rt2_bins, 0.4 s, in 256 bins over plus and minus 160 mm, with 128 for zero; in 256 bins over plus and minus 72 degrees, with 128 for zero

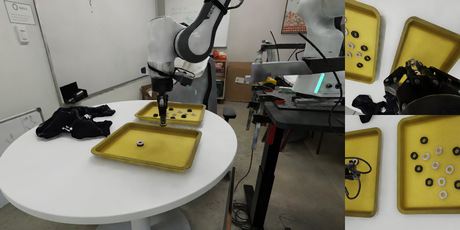R 579 271 82, 0 0 -100, -24 97 0, 23. Camera 403 872 342, 21 -91 -36, -97 -22 -1

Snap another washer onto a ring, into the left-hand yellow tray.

0 136 154 111 128 128 128 255
